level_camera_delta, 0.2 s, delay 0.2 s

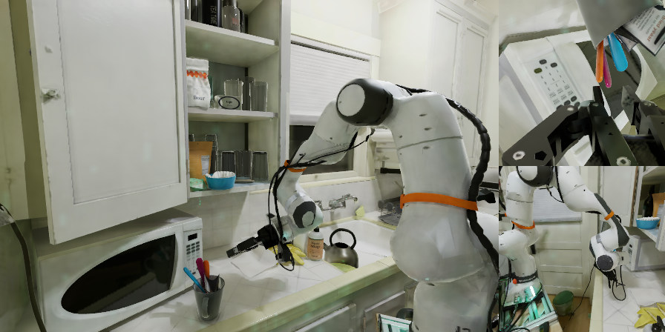R -63 376 786, -91 33 -23, 3 -50 -86, 26. Camera 541, 0 10 100, 100 0 0

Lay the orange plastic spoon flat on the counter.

R486501506500500507501
